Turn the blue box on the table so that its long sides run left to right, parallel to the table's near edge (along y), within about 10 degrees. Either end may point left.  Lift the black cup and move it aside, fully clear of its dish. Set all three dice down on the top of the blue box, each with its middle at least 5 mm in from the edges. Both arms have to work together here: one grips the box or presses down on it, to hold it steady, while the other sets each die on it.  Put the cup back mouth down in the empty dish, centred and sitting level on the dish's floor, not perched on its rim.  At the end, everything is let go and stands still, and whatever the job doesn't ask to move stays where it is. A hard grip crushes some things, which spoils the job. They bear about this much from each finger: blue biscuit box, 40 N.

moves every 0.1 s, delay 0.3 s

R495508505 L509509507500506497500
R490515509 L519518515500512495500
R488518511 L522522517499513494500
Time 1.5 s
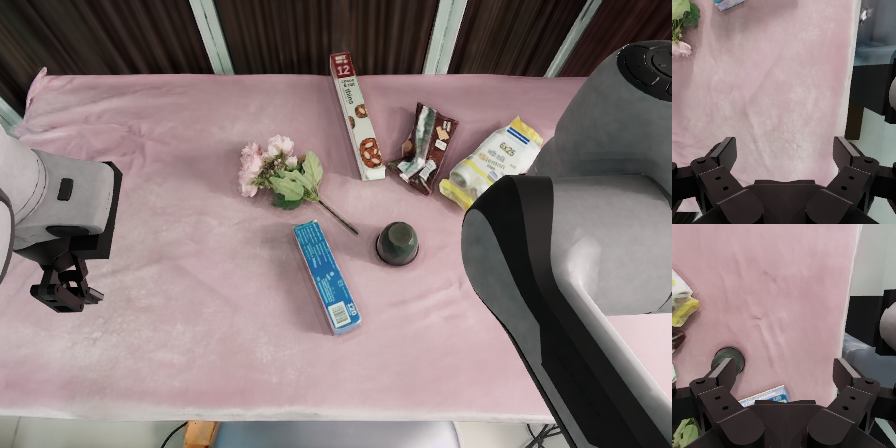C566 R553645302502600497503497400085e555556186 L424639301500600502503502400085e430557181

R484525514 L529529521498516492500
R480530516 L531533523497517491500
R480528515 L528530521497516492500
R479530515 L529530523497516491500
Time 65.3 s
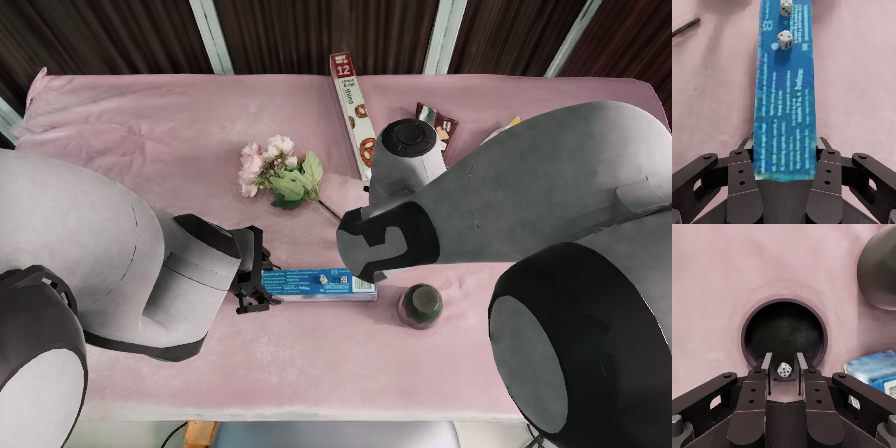C566 R521711337501600499472499404020e546563266 L468714315550586502503500400043e438560260

R496509500
R494508500
R494506501
R495506502
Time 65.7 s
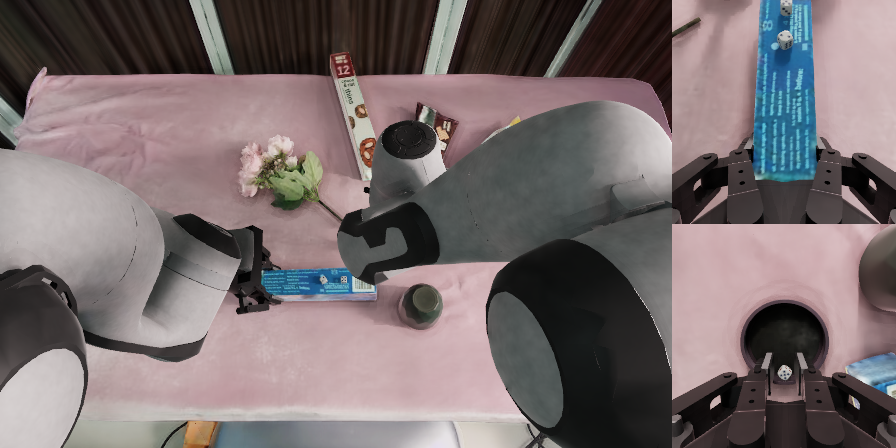C566 R521712337501600499472500404020e545563267 L468714315550586502503500400043e438560260

R497506502
R498506503
R498506503
R498506503
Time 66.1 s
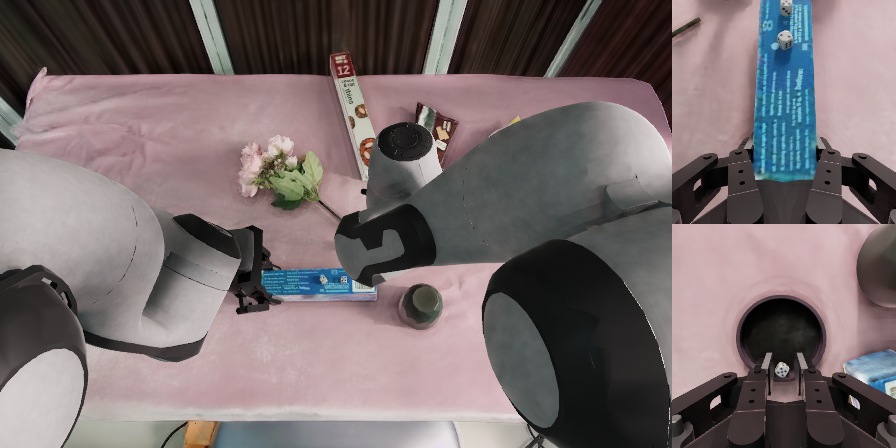C566 R520713337501600499472500404020e545563267 L468714315550586502503500400043e438560260

R498505502
R498504502
R499502501
hold
hold
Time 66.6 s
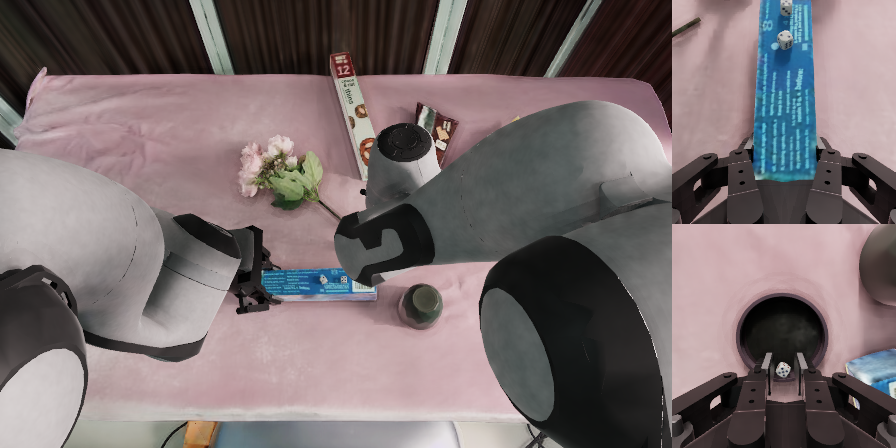C566 R519714337501600499472500404020e545564268 L468714315550586502503500400043e438560260

hold
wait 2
R500500499500500501480
R500500499500500501480
R501500499500500501484
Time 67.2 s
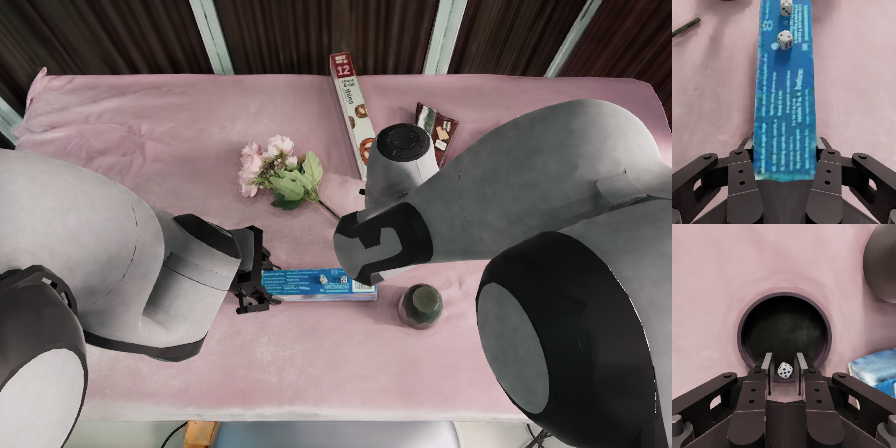C566 R519714337500600499472499404020e545564268 L468714315550586502503500400043e438560260

R501500499500500500487
R501500499500500500487
R501500499500500500487
R503496497
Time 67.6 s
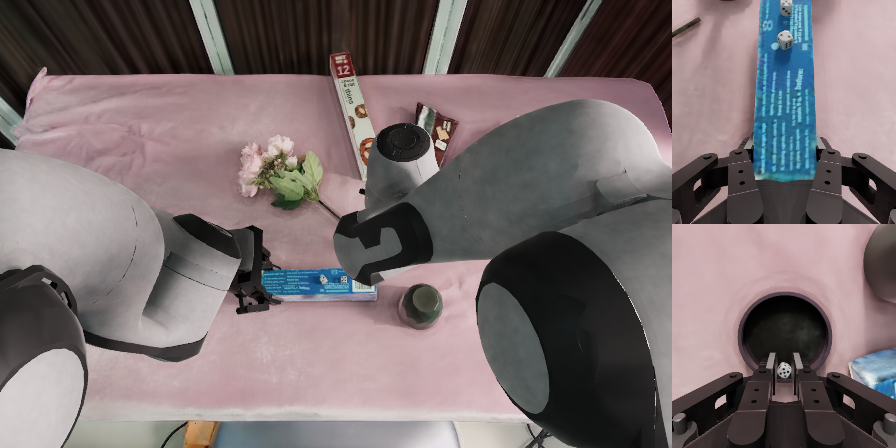C566 R519714338500600499472500404013e545564268 L468714315550586502503500400043e438560260

R506492494
R506481494
R506471495
R500455488
R495442479
R488446465
R484455454
R483467449
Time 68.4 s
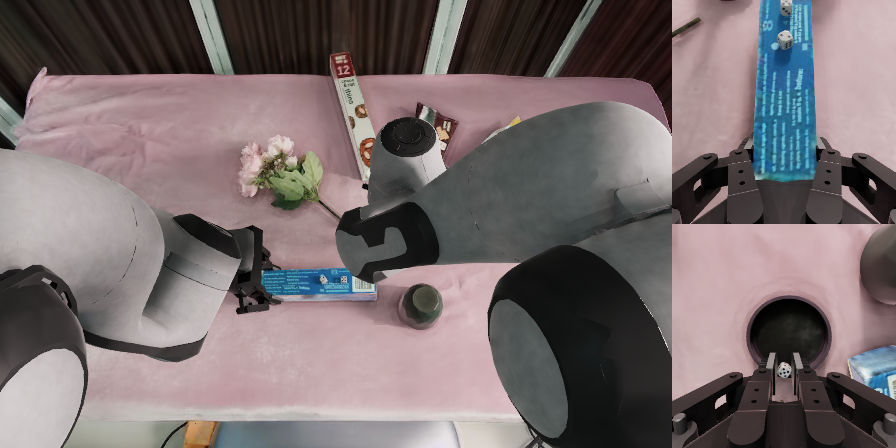C566 R520709338500600501471501404013e545561264 L468714315550586502503500400043e438560260

R483482447
R484492451
R487497457
R491504468
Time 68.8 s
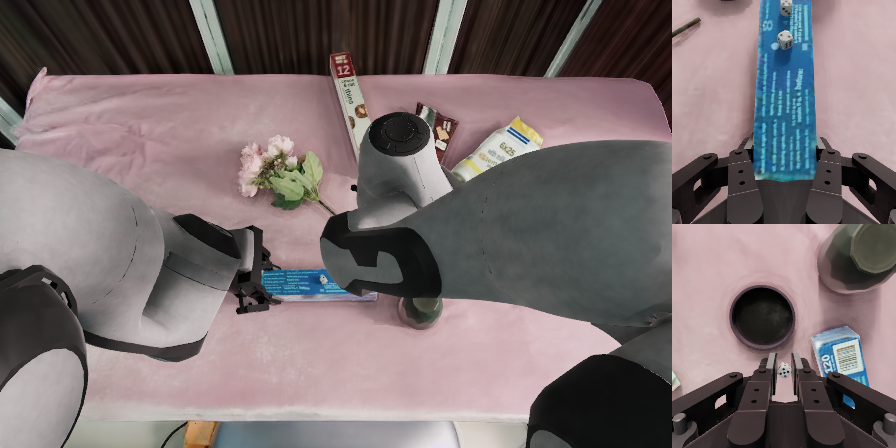C566 R514697330500600502472502404013e546555251 L468714315550586502503500400043e438560260

R494508478
R496510485
R497508490
R496509493
